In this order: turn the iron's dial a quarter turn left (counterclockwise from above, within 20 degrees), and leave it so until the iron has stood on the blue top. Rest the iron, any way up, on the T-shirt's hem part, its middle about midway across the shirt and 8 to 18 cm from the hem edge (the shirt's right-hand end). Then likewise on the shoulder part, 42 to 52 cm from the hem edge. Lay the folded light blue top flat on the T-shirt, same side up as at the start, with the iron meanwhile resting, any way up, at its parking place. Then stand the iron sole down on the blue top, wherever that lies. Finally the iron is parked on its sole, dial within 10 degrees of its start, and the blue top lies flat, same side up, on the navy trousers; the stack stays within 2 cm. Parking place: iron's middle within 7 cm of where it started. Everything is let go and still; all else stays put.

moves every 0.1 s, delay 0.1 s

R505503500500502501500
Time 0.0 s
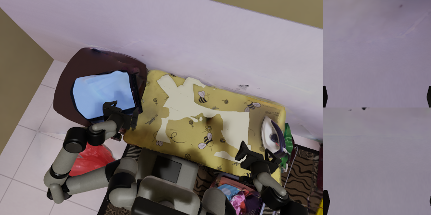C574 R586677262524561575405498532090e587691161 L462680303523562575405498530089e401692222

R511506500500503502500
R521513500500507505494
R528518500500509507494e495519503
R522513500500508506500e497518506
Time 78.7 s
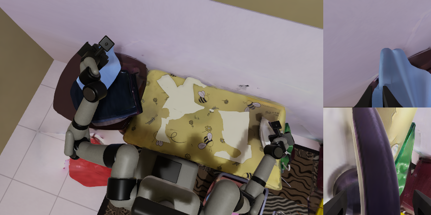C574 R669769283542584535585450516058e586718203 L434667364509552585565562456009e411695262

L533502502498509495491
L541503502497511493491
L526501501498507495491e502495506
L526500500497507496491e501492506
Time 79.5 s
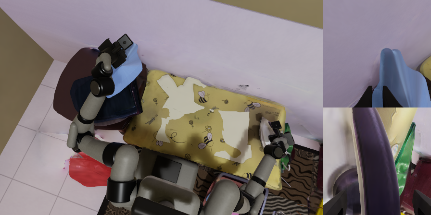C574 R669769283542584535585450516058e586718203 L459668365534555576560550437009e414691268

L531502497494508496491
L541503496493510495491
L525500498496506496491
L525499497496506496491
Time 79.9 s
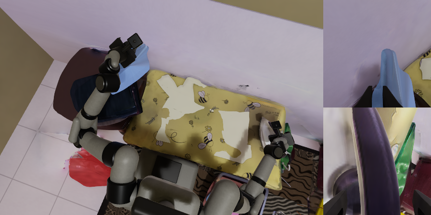C574 R669769283542584535585450516058e586718203 L470668364544558569555543428009e417689272

L532502497494508496491e507490510
L542503494493510495491e510489512
L524498498497505497491
L524498498497505497491
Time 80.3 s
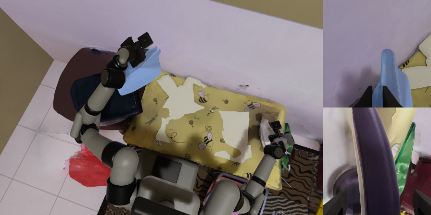C574 R669769283542584535585450516058e586718203 L483669362554560559549535420009e420686276

L531502498495507496491
L541504495494510495491
L526500497497506497491
L526501497499506498491
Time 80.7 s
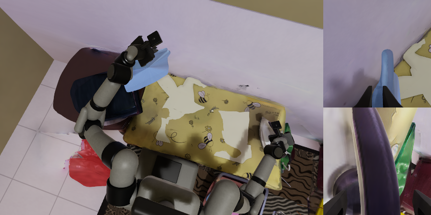C574 R669769283542584535585450516058e586718203 L493670361561561550543527414009e425684280

L533505498499508498491
L542509497499510498491
L525504499500506498491
L524504501503505499491
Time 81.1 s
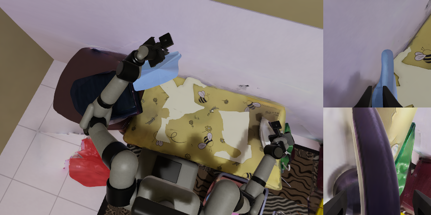C574 R669769283542584535585450516058e586718203 L505672360568561542534524409009e429685283

L529510503505506500491
L538516500506508500491
L523510501504505499491
L522510502504504500491
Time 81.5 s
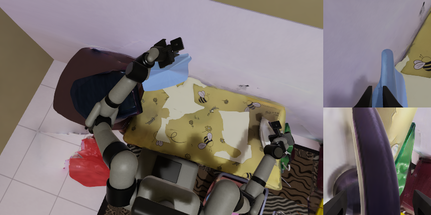C574 R669769283542584535585450516058e586718203 L516676360572558539526529408009e434687284

L528514504507506501491e509504502
L538519500507508501491
L523510501505505500491
L522507502506504500491
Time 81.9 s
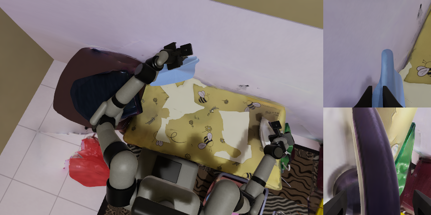C574 R669769283542584535585450516058e586718203 L527682361574556537518536408009e437689285

L529510503508506500491
L538518500507508500491
L525512500504505500491
L524508501505504500491
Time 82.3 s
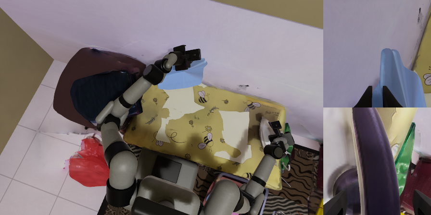C574 R669769283542584535585450516058e586718203 L537687362577553535511543411009e442691285

L530509502508506500491
L538516499508508501491
L526511499505505500491
L525507501506505500491
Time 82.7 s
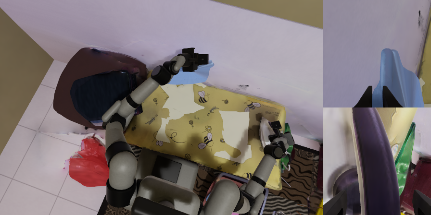C574 R669769283542584535585450516058e586718203 L546692363579551534504550414009e447692286

L530509502508506500491
L538516499507508501491
L527510497505506500491
L525508496505505499491
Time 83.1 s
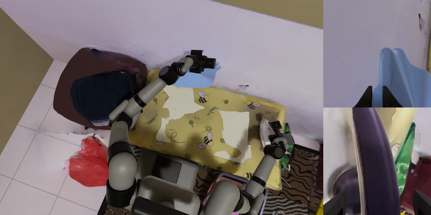C574 R669769283542584535585450516058e586718203 L557698364581550531496557418009e454693287

L530511495507506500491
L532518492506507501491
L525520483503506500491
L517519479502504500491
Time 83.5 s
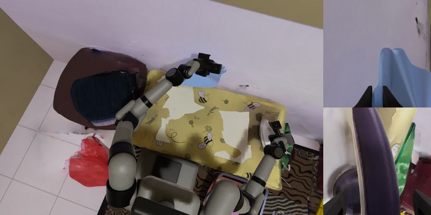C574 R669769283542584535585450516058e586718203 L566704362583548528490563423009e460694287

L513518480501503500491
L507519476499502500491e497519491
L500522472497501500491e491522488
L499525467496501501491
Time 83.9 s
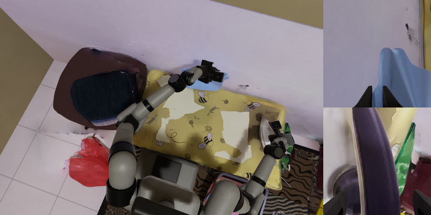C574 R669769283542584535585450516058e586718203 L570709354584547526488564424009e459698285

L498521479497500502491
L497519480497499501491
L496520475496499500491
L497523468496501500491
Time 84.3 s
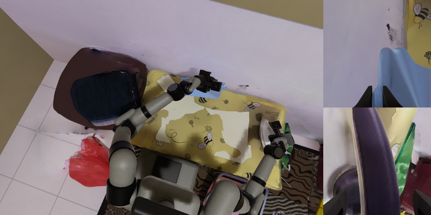C574 R669769283542584535585450516058e586718203 L568717345583550524487560421009e455704281

L498517478497500500491
L497521478496500501491
L497521473496500501491
L498523467495500500491
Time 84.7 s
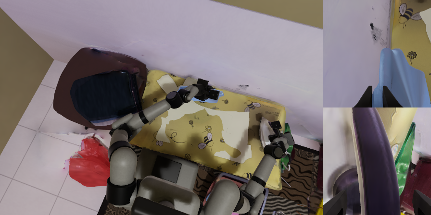C574 R669769283542584535585450516058e586718203 L566724336583551521486557419009e451708278

L499516478497500500491e495513488
L498520478496500501491
L497523473495500501491
L497526469495500501491
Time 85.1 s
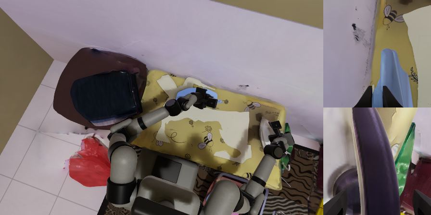C574 R669769283542584535585450516058e586718203 L565731327583553518486552416009e448712273

L498517480
L498521479497500501491
L497524476496500501491
L496528471495500501491
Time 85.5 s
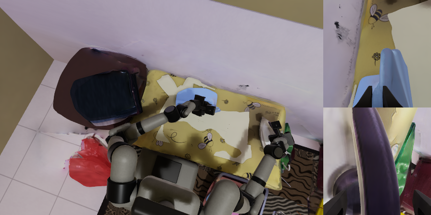C574 R669769283542584535585450516058e586718203 L564737320583554516485548414009e446714270

L497521479496500501491
L498520481496500500491
L498523477496499500491
L497528472495499501491
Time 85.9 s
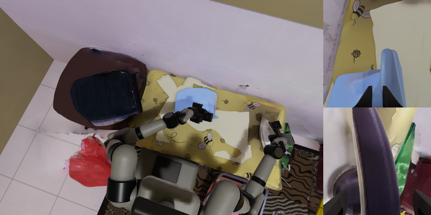C574 R669769283542584535585450516058e586718203 L563747311582556513485542411009e443718265

L498522476496501501491
L499519481497500501491e499510485
L498523479496500501491e499511483
L498528473494500500491
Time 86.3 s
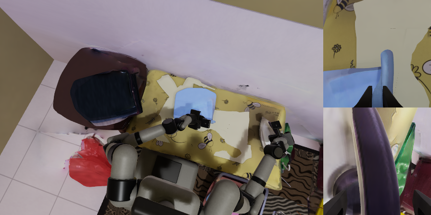C574 R669769283542584535585450516058e586718203 L561756303581558510485537409009e441721260

L499520479496500500491
L500520479496501500491
L499524477496501500491
L499529473495501500491
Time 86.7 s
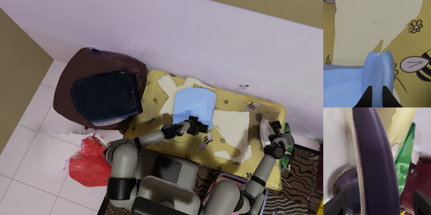C574 R669769283542584535585450516058e586718203 L559765296580559507485531406009e441724255

L500522477496501501491
L500521478496500500491
L500524478495500500491
L499524479495500500491
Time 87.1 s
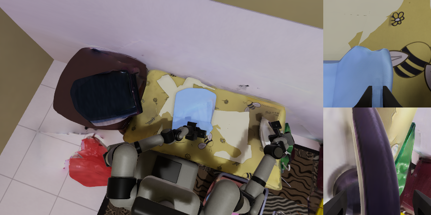C574 R669769283542584535585450516058e586718203 L558774289580560503484526405009e440726251

L500524479495500501491
L502519483496500500491
L502517485497501500491
L502511488498501499491e504506489
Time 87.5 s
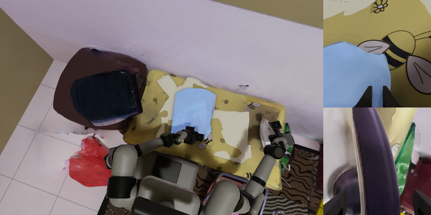C574 R669769283542584535585450516058e586718203 L557784283579562500484520403009e441727248

L503508490498500499491e504506489
L503508490
L502508490497501500491
L502507491
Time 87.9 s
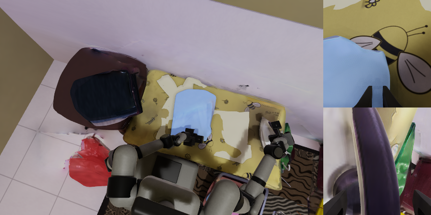C574 R669769283542584535585450516058e586718203 L557787281579561499484518403009e442729246

L502506492
L503504492
L503505492498500499491
L503505492
